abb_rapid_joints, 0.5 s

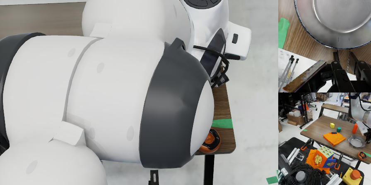R joints -4 43 -17 -109 9 159 37, 613 -247 30, 10 -17 -98, 87 50 0, 23. Camera 88 -87 930, 47 0 -88, 1 -100 0
MoveAbsJ [-3.6,43.5,-16.8,-108.7,8.6,159.2,37.0], vmax, fine, tool0;
g_MoveTo 22.8;

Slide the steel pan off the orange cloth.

MoveAbsJ [-2.9,43.1,-16.9,-109.4,10.7,157.8,36.6], vmax, fine, tool0;
g_MoveTo 0.1;
